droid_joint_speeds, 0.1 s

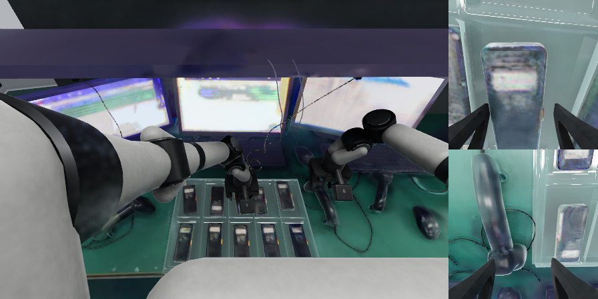R joints -27 46 -31 -89 -69 -69 -57, 466 -243 124, 0 0 -100, 1 100 0, 52. L joints -42 -3 -67 -38 -70 -38 -45, 487 1 20, 1 1 -100, -9 100 1, 61. Torso joints 709. Base. Camera 63 61 695, 70 0 -72, 0 -100 0

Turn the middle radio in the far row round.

[0.00, 0.00, 0.00, 0.00, 0.00, 0.00, 0.00, 0.42, 0.01, 0.00, 0.01, 0.01, -0.01, 0.00, 0.00, 0.34, 0.000, 0.000, 0.000, 0.00]
